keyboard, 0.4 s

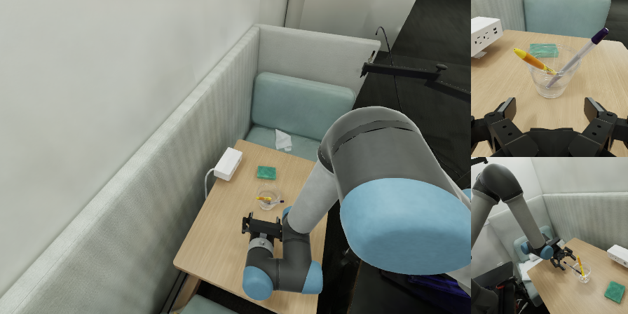R 147 758 375, 21 46 86, 98 -5 -21, 85. Camera 817, 4 75 65, 100 -6 0

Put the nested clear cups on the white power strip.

> f4 w1 i2 e1
